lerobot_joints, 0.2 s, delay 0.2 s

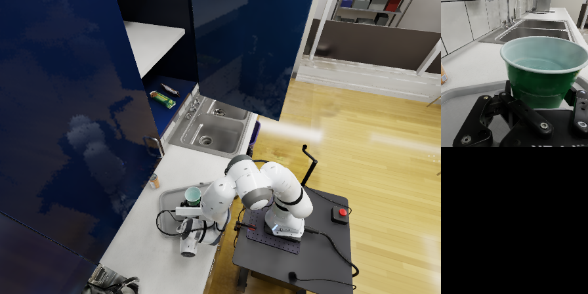R joints 36 33 0 -123 -69 97 -25, 495 60 106, 32 -91 -26, -95 -33 0, 74. Camera 163 588 1287, 20 -61 -76, -95 -30 0
{"j1.pos": 35.9, "j2.pos": 33.4, "j3.pos": -0.5, "j4.pos": -123.0, "j5.pos": -69.1, "j6.pos": 97.4, "j7.pos": -24.8, "grip.pos": 84}

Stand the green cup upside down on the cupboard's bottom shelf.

{"j1.pos": 35.9, "j2.pos": 30.8, "j3.pos": -0.2, "j4.pos": -125.2, "j5.pos": -68.2, "j6.pos": 96.5, "j7.pos": -25.3, "grip.pos": 83}
